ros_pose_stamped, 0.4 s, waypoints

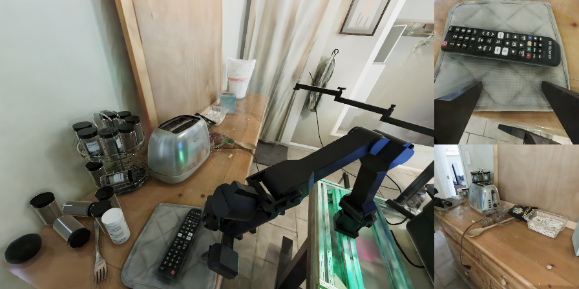R 376 318 22, 54 19 -82, 32 -95 -1, 86. Camera 276 517 447, 37 -76 -54, -88 -46 5
pose: {position: {x: 0.3756, y: 0.3184, z: 0.0224}, orientation: {x: -0.941, y: -0.153, z: -0.297, w: 0.053}}
gripper: {position: 0.0860}

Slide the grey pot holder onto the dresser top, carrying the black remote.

pose: {position: {x: 0.3973, y: 0.2649, z: 0.0163}, orientation: {x: -0.937, y: -0.183, z: -0.292, w: 0.054}}
